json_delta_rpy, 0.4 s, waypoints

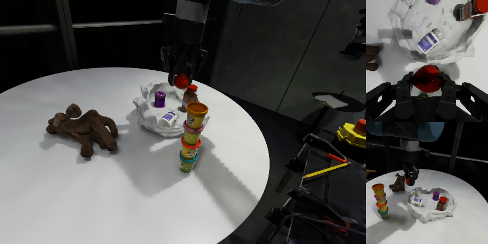R 593 56 205, 0 3 -100, -46 -89 -3, 42. Camera 280 486 420, 45 -70 -56, -77 -62 15

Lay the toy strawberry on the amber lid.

{"arm": {"position": {"x": -90.0, "y": 65.4, "z": 51.6}, "rotation": {"roll": -1.8, "pitch": -0.2, "yaw": 6.9}, "grip": 0.03}}
